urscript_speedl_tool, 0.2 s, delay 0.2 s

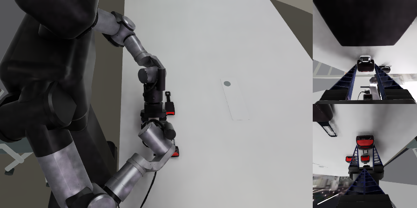R -2 857 512, -2 76 65, -100 0 -3, 0. L -7 934 508, 2 84 -54, 100 0 4, 53. Camera 960, 0 81 58, 100 0 0

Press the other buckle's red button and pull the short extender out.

speedl(in_tool([0.032, -0.001, -0.057, 0.00, 0.00, 0.00]), a=5) # right
rq_move(255) # right
speedl(in_tool([-0.054, -0.001, 0.023, 0.00, 0.00, 0.00]), a=5) # left
rq_move(224) # left
